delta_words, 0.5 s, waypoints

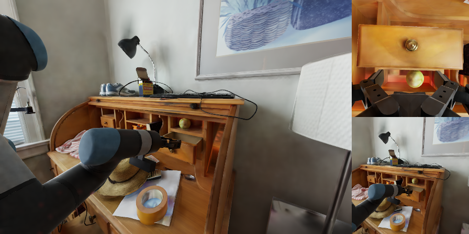R -23 189 450, 50 30 81, -85 1 52, 85. Camera 436, 0 19 98, 100 -1 0

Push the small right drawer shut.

R left 2 down 19 tipaway 2 tipright 1 close 1
